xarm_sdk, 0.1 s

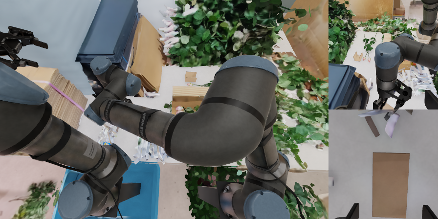R 442 263 72, 0 -1 -100, 53 85 -1, 87. L 428 435 435, 7 -86 -50, -100 -9 1, 88. Camera 69 2 761, 46 4 -89, 5 -100 -3
right.set_servo_cartesian([442.0, 263.4, 71.5, -179.7, 0.0, 147.9])
right.set_gripper_position(849)
left.set_servo_cartesian([427.7, 434.8, 435.2, 178.8, -59.8, -83.9])
left.set_gripper_position(850)

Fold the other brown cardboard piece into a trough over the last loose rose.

right.set_servo_cartesian([442.3, 264.7, 69.2, -179.8, 0.0, 147.9])
right.set_gripper_position(850)
left.set_servo_cartesian([427.7, 435.0, 435.2, 178.8, -59.7, -83.9])
